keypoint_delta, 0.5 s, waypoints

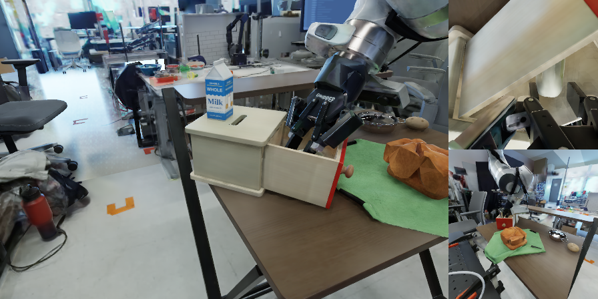R 122 211 392, -50 81 -30, 41 -8 -91, 38. Camera 284, -1 46 89, 100 2 0

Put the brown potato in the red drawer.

R499500501504500497499501505
